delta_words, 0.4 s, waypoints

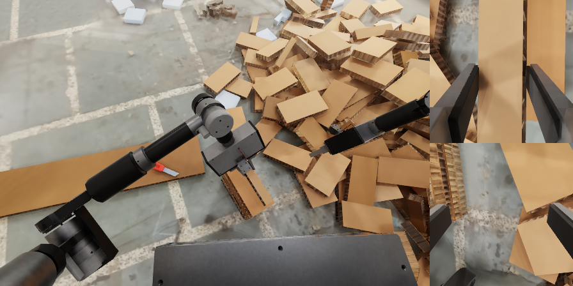R 346 589 228, -37 93 -3, 84 35 42, 61. L 112 604 170, 44 87 -22, -83 30 -47, 28. Camera 822, 2 92 40, 100 -2 0

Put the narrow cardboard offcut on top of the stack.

R right 0 close 1 L right 1 down 5 near 3 cw 1 close 6
